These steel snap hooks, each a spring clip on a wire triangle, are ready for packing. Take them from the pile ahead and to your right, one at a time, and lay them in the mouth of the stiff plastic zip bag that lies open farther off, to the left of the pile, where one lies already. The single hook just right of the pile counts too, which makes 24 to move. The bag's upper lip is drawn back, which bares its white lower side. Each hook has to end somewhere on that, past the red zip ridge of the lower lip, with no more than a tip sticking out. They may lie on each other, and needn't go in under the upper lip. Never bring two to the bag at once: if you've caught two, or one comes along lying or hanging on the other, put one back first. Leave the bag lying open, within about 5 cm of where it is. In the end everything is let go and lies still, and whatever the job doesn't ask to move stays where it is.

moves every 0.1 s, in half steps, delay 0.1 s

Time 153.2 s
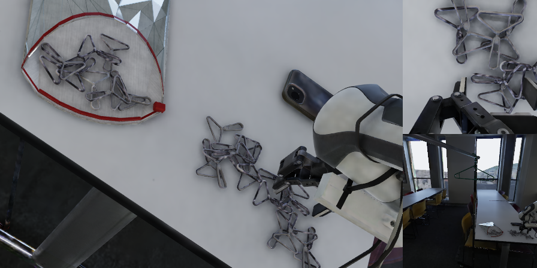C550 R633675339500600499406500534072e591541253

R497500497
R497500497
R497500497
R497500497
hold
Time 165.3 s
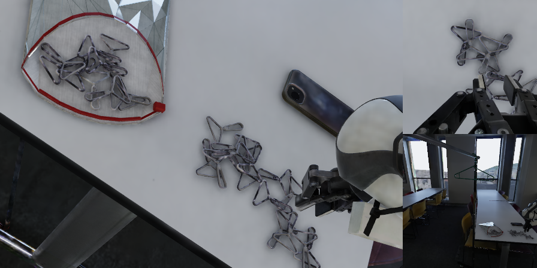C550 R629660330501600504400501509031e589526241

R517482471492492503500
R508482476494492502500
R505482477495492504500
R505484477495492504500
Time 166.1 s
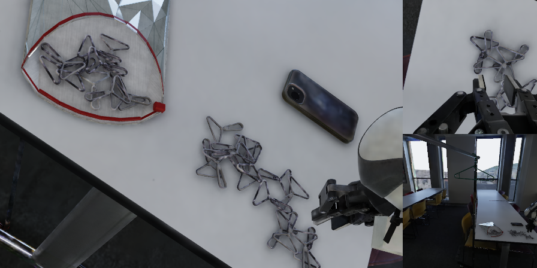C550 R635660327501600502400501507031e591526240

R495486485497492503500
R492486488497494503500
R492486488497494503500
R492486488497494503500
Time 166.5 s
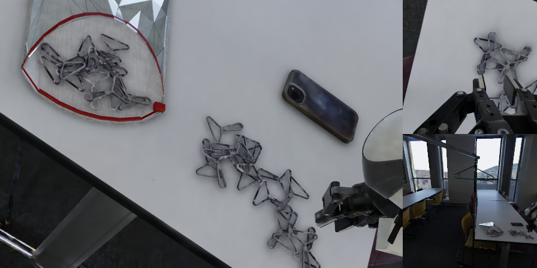C550 R636660326501600501400501507031e592526240

R492486488497494503500
R493488492
R494492494
R494496496
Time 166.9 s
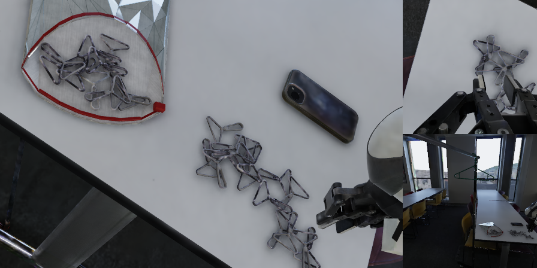C550 R636659325500600499400500504031e591525239

R494500496
R497504497
R497504497
hold
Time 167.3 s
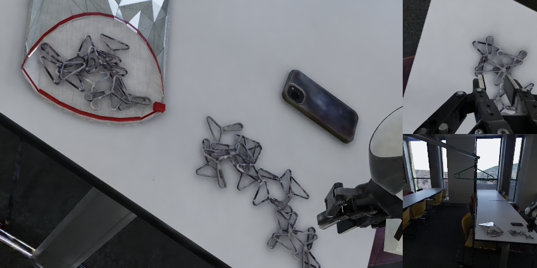C550 R636658324500600499400500504031e591525239

hold
hold
R497500503
hold
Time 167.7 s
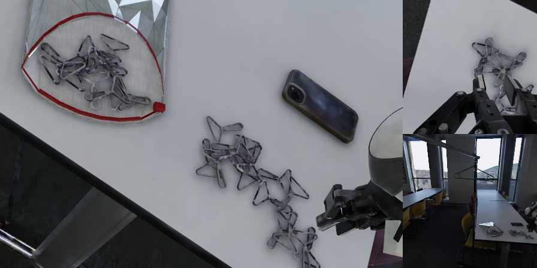C550 R636658324500600499400500504031e591525239

hold
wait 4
R499504503502486499506
R497508503502470499506
R495512504500458500510
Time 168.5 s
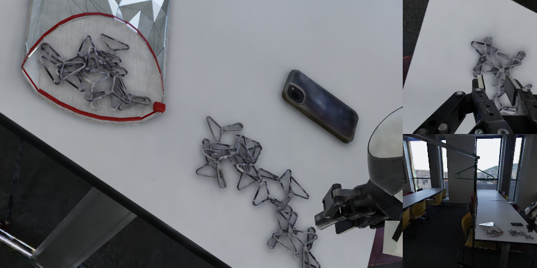C550 R635658324500600499400500502032e591525239

R495516504499452498505
R495518504499450498510
R498520505499448496505
R499524504499448496511
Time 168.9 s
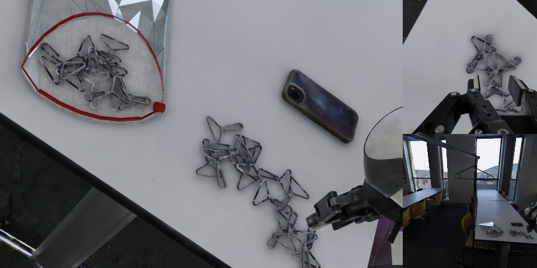C550 R633659325498600500402498481042e592525238

R502526506499448496506
R505530507499448496510
R505532509499448496505
R505532509499448496510
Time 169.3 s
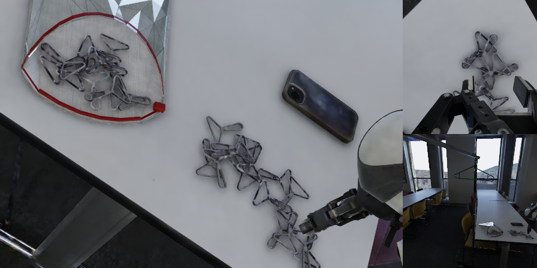C550 R631660325498600500412498453057e594525238

R506534511499448496506
R506534511501446496510
R507534513501446496505
R506534511499448496511
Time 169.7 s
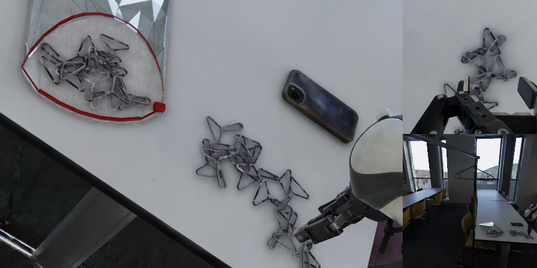C550 R630663325498600500427499431067e595526238

R508534510499448496506
R508534512499448496510
R509534514501448496505
R511540513501464497505
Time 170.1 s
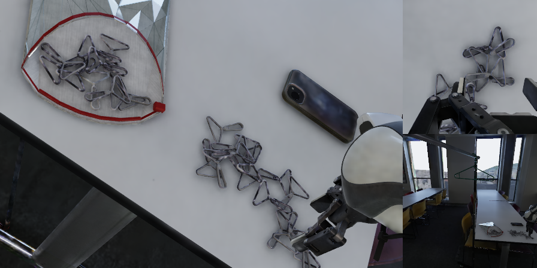C550 R629665325499600500448499415078e597528239

R511542513499478498500
R513542512499490498500
R512538515499494496500
R512536517
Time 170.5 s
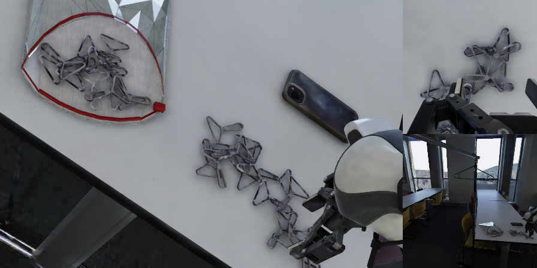C550 R628669325499600500458499409081e599529239

R514536516
R514532516
R514530516
R514526516
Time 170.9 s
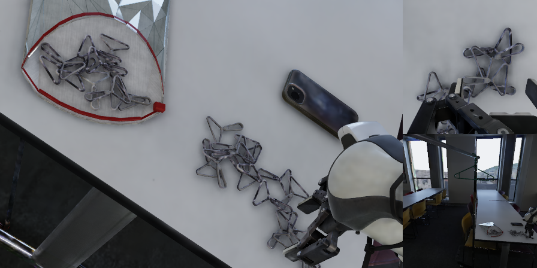C550 R628671325499600500459499409081e599530240

R517524517
R516522515
R516522515
R516520515
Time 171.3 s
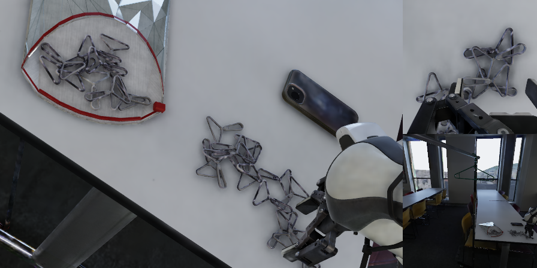C550 R628672325499600500459499409081e600531240

R516520515
R516520515
R516520515
R513520512
R510514509
R506508506
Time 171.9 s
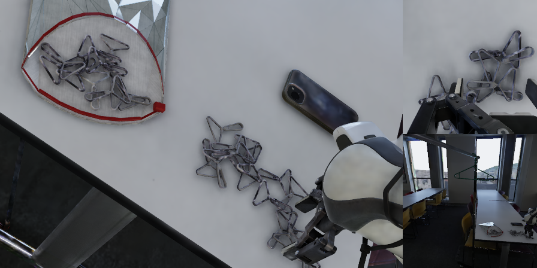C550 R629674327500600500460500408081e601533242

R503500503
hold
R497494499
R497496497
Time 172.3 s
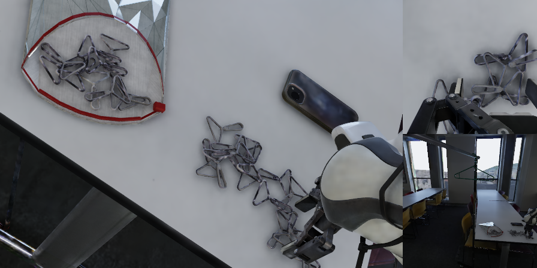C550 R630675328500600500460500409081e601535243

R498496494
R500496494
R500496494
R500496494
R498496494
R498496494
R498496494500500500460
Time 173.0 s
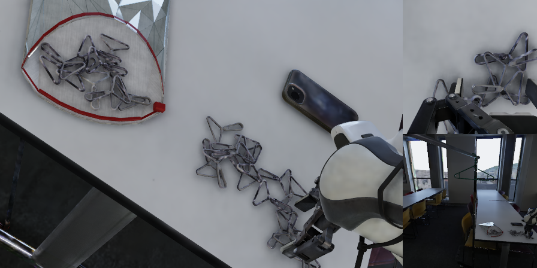C550 R630675328501600500459500409081e601535243

R498496494500500500460
R498496494500500500460
R498496494500500500460
R499498496501500502460
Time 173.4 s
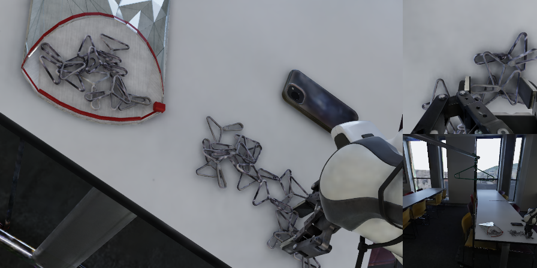C550 R630675327501600500459500409063e601534243

R499498498501500502460
R500498500501500502460
hold
hold
hold
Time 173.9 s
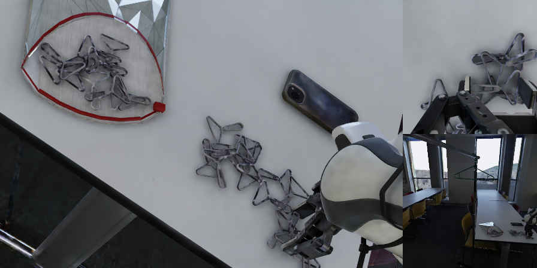C550 R630674327501600500459500409063e601534242

hold
R496494501
R496486501
R496470501
R496458499
R487442500
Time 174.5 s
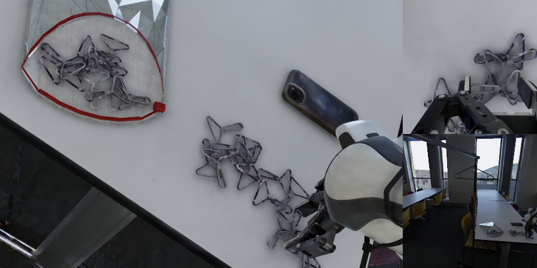C550 R630673327501600500459501409063e601533242

R481430500
R462428507
R445430513
R438440516
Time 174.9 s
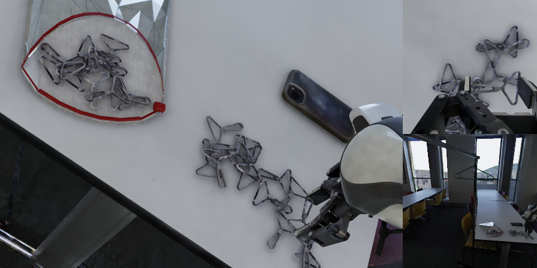C550 R628663329501600501460501408063e598528239

R436450517
R455468510
R472484504
R487496498
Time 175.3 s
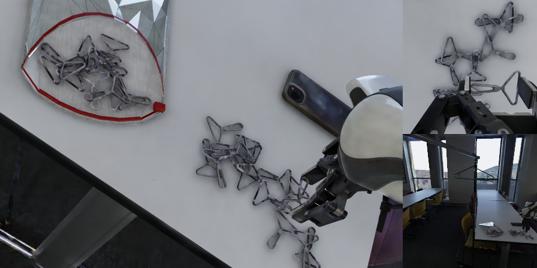C550 R621655332501600501461501408063e594524237

R492502496
R495502498
R496500499
hold
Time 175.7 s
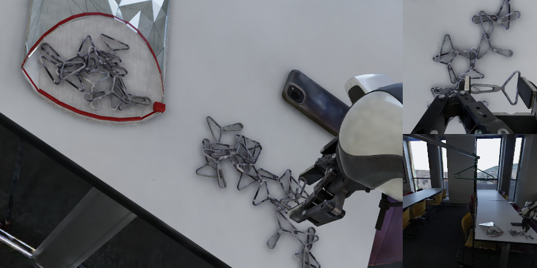C550 R620655331500600500460500408063e594524237

hold
hold
R501498504
R503498503
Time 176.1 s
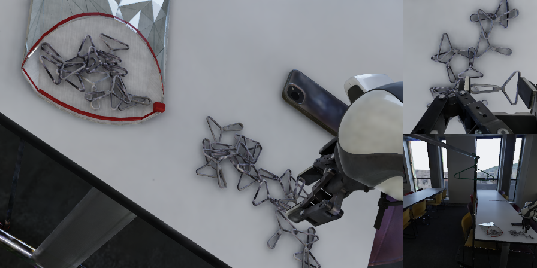C550 R619655331499600500459500409063e593524237

R503498503
R503500503
hold
hold
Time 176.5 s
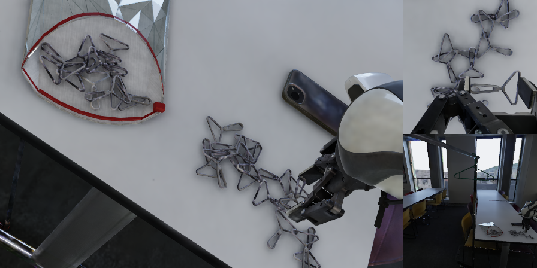C550 R620655331500600500459500409063e593524237

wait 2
R486502507
R471502513504502499490
R444502522506504500490
R423504529511504500490
R435504525511504500490
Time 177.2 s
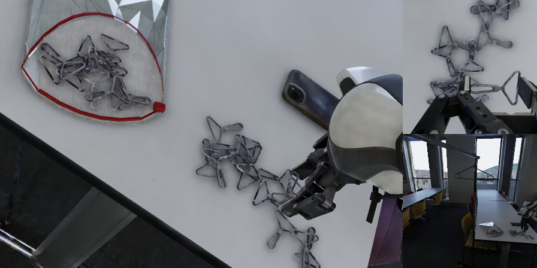C550 R615655333500600500458500409063e592524238

R430504525513504500490
R426504524513506502490
R416504528515506501490
R408502529515506501490
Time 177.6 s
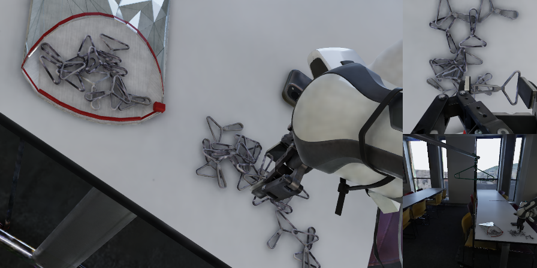C550 R604656338500600504456504410063e588524239

R404502530515506501490
R404500530515506501490
R433500520513504502490
R437502518513504500490
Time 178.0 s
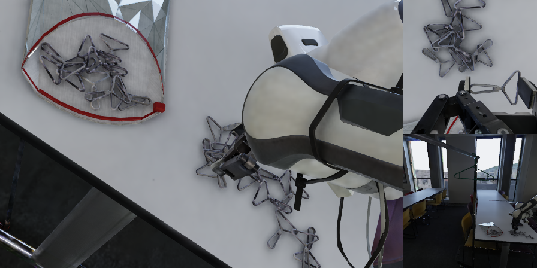C550 R590656343500599510454509412063e583524241

R435502521513504502490
R422504526515506501490
R439504520513504500490
R435506521513502500490
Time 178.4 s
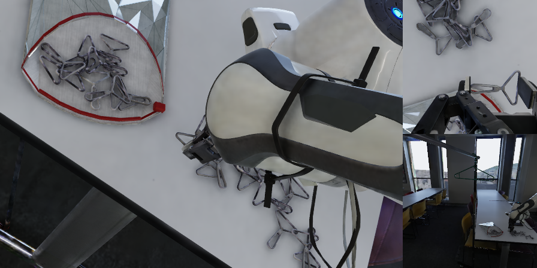C550 R581655347499599514451512413063e580524242

R435508525513504500490
R429510532515504499490
R446512526512502498490
R441516530512502498490
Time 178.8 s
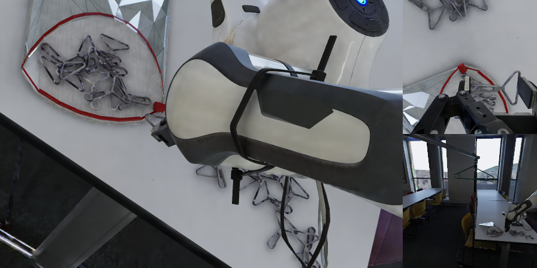C550 R570654350498598519449515415063e576524243

R436516536513502500490
R426518543515504499490
R444518539513502500490
R441520544513502500490
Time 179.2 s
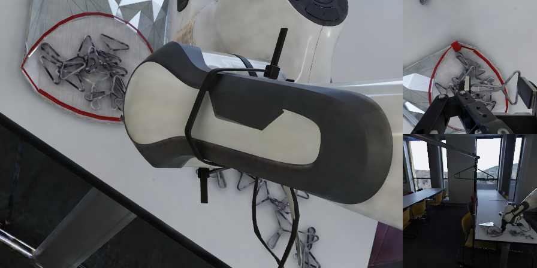C550 R558654353498597523447519418063e570525245

R439520549515502499490
R429520557515504501490
R445520547513502500490
R442528552513502500490
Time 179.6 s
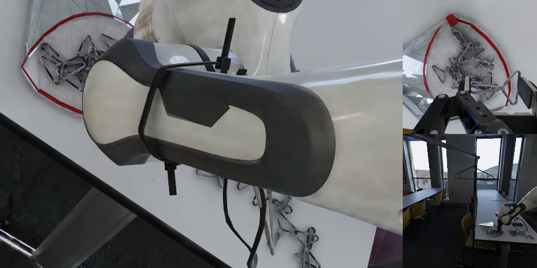C550 R549655358499596527445522420063e566527247

R445536560513502500490
R443540565513502500490
R457562564511500500490
R474580563508498499490
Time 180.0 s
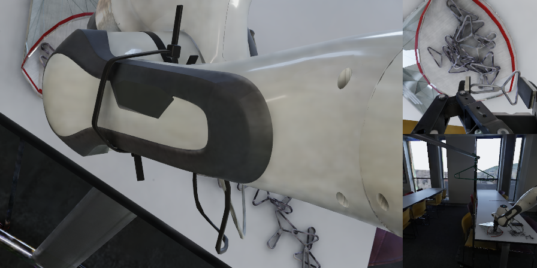C550 R539657364499595531443525422063e560533251

R491576558506498500490
R501566557506498500490
R504548545506498500490
R501534533506496500490
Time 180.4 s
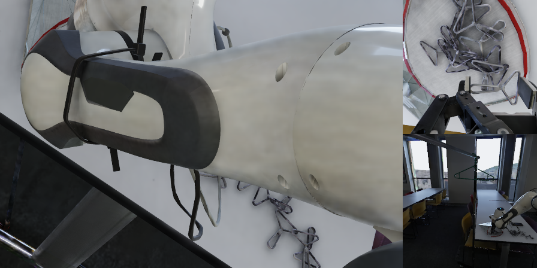C550 R537665370499595531442525422063e558540256

R500524523506496500490
R502518516506496498490
R500516513504496499514
R502514512504496499510
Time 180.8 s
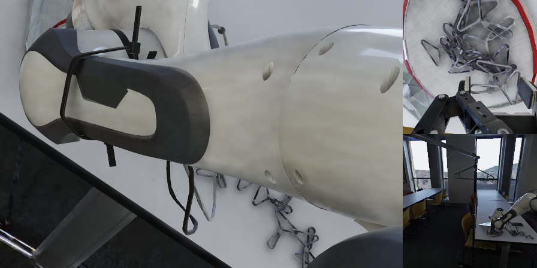C550 R537667372499595532442526422063e558543258

R501514510504496499510
R501514508
R501500504
R502484499
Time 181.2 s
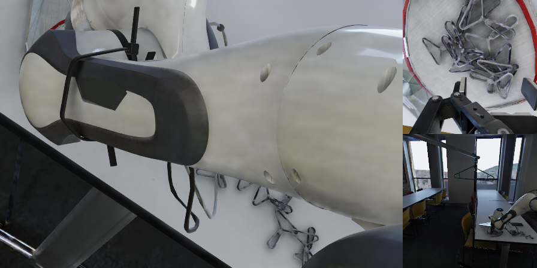C550 R536668372499595533444527422072e558544258

R505458485
R508436469
R534436452498500501494
R557442433494498500494
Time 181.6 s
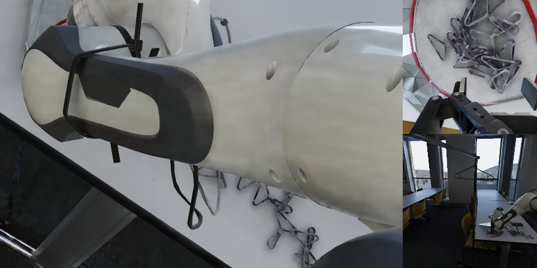C550 R537664373499594534444528422072e559542257

R570456424489496500500
R582470420487492498495
R586478420485490499495
R585482423485490499500
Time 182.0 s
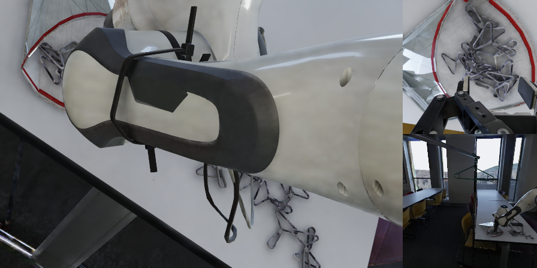C550 R547659368500595532443526422063e564535253

R584484427483490500494
R581484431483490500494
R578484434483490500495
R578486438484490502494
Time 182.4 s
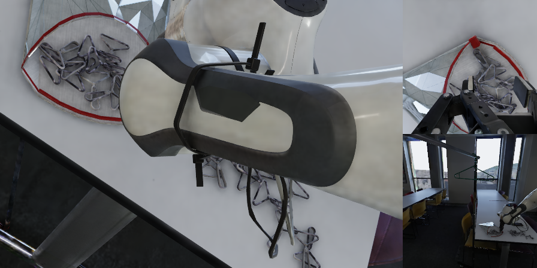C550 R561658362501596526445522419055e571532250

R578486438485490501494
R577486441486490503494
R577488443486490503495
R575488443484490504495
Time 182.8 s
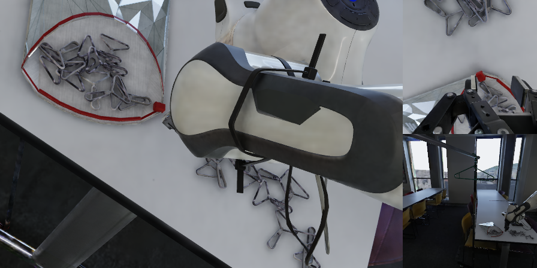C550 R577658356502598520448518416048e578529248

R574486446484490504500
R574486446484490504494
R574486450487490505494
R573484455487490505495
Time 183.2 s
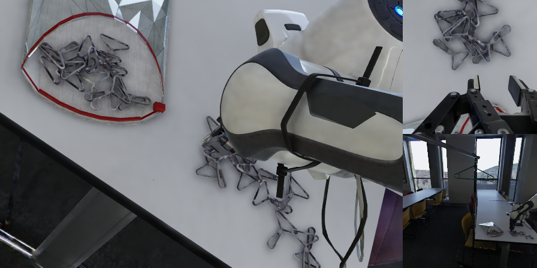C550 R591659350502599513450512414040e583529246

R574486457487490505495
R571486460487490505495
R562486465489490506495
R539486473491492505500
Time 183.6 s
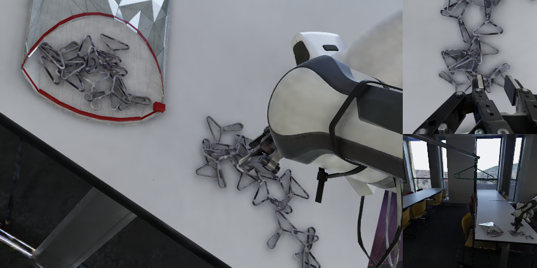C550 R605658345503600507453507412032e588528244

R530488477494492506495
R522490479494492506494
R521492482494492506495
R519492483494494506500
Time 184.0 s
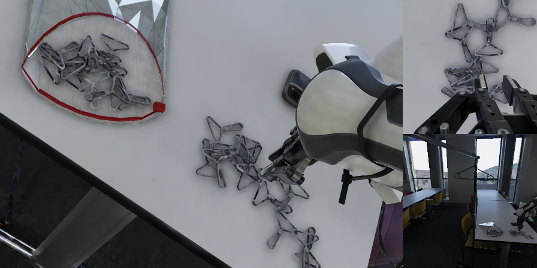C550 R612658342503600504454505411027e590528243

R514494486494494506500
R507496489496494506500
R506498492496494506500
R506498492496494506500
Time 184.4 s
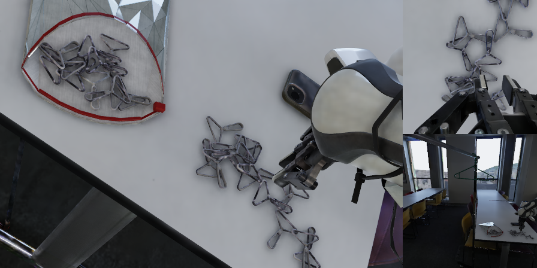C550 R615657341503600502455503411027e592528242

R509500490496494506500
R512500492496496506500
R508500493498496507500
R502502495498496507500
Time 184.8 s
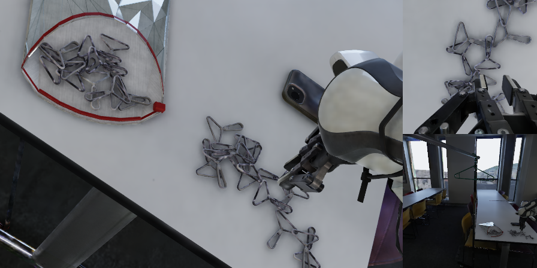C550 R618657340503600500455502411027e592528242

R497502497498496507500
R493502498498496507500
R491502499498496507500
R491502499498496507500
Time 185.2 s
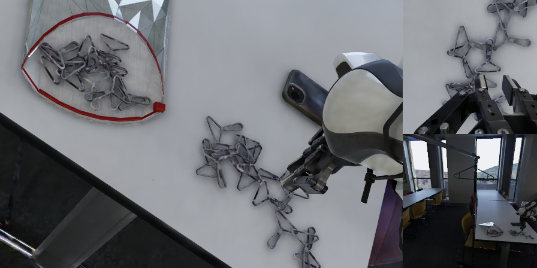C550 R619657340503600500455502411027e593528242

R493502498499496504500
R496500499
hold
hold
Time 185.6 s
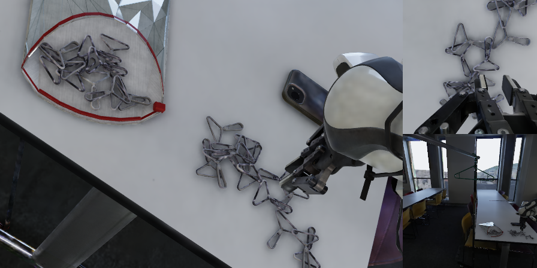C550 R618657339501600500457500410027e593529242

hold
R507506495
R516512492
R529522485
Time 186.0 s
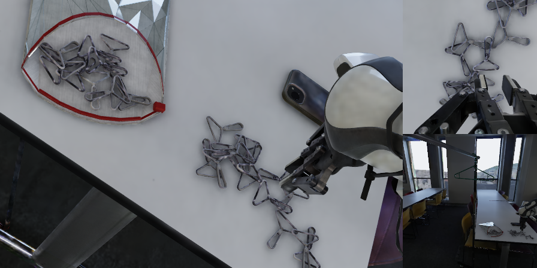C550 R618657339500600500457500410027e593529242

R538530482
R539540484
R536544487
R528542494
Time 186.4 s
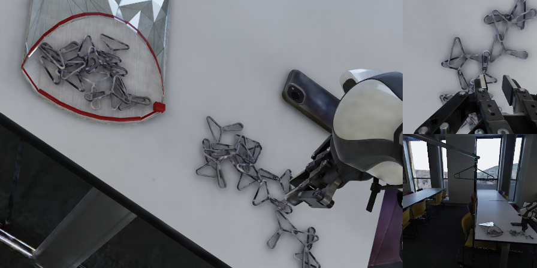C550 R623661336499600498457498410027e596530242

R521540499
R514534503
R513528506505498496500
R512522509504498494500
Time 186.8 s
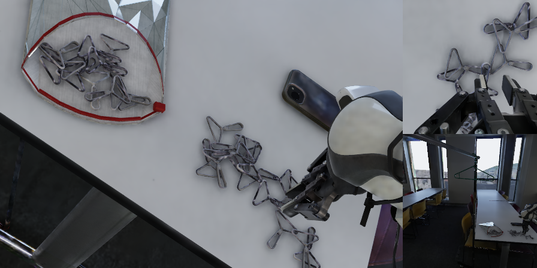C550 R624667334498600498457497410027e598533243

R513520508504500494500
R513520506504500494500
R513518506504500494500
R511514507502498495500
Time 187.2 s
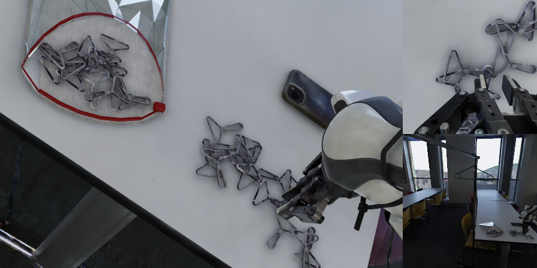C550 R625669335497600499457498410027e599534244

R511512507502498495500
R511508507504498492500
R510508505504500492500
R510506505504500492500
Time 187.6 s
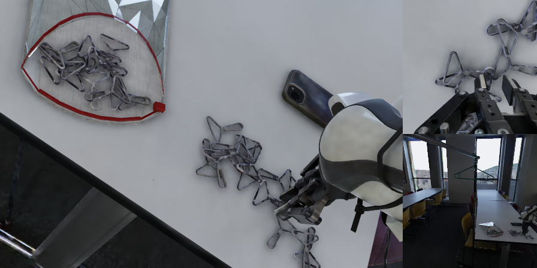C550 R625671335497600499457497410027e599535245

R510506505502500493500
R510504505502500493500
R510504505502500493500
R510504505502498493500
R505502502
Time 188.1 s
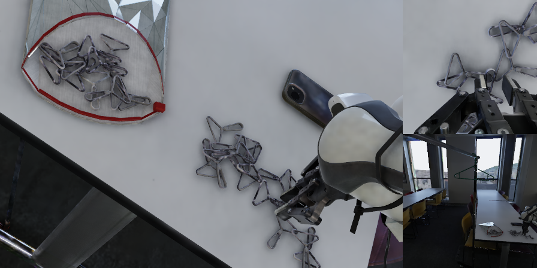C550 R625671335498600499457498410027e599535245

hold
hold
hold
hold
